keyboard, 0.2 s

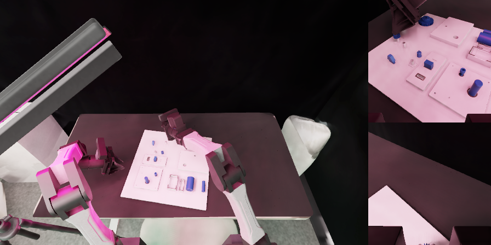R -87 832 627, -44 57 70, 85 0 53, 12. L -296 806 428, 81 48 35, 40 0 -92, 28. Camera 882, -1 76 65, 100 1 0

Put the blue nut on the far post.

R> d1 f4 s1 k1 x12
